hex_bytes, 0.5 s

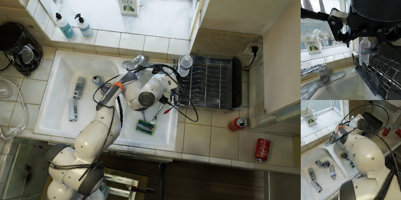R 104 1065 491, 35 65 68, 85 8 -51, 88. Camera 1289, 0 96 29, 100 0 0

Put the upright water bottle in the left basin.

8528FE8C57918E17FE011
